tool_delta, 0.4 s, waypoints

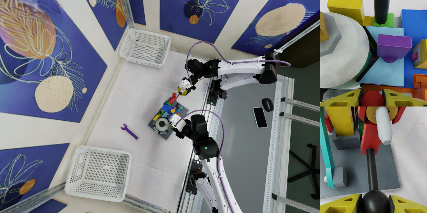R 132 727 264, -58 63 -52, -69 -3 72, 21. L 73 655 57, -56 72 41, 57 -3 82, 17. Camera 847, -1 97 23, 100 1 0

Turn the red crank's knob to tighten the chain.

R525473479504503500479 L500500500500500500483
